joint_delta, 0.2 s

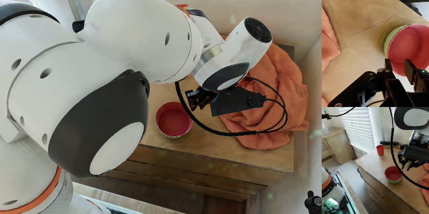R joints -14 9 -16 -134 15 130 -75, 404 -204 119, -12 23 -96, -53 81 26, 26. Camera 2 -202 957, 40 11 -91, 27 -96 0

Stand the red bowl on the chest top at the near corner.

R506532504531489484490501
